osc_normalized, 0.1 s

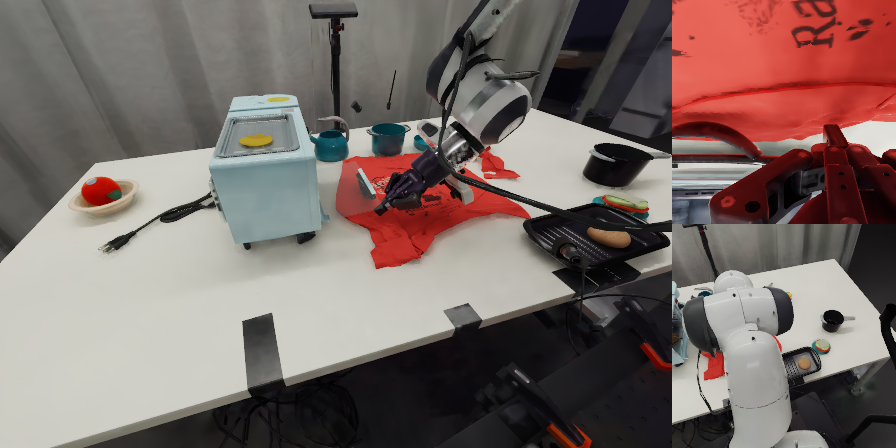R 590 87 34, 17 74 -65, -97 24 2, 0. Camera 159 382 404, 72 -30 -62, -41 -91 -3

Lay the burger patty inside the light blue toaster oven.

[0.002, -0.001, 0.000, 0.000, 0.000, 0.000, 1.00]
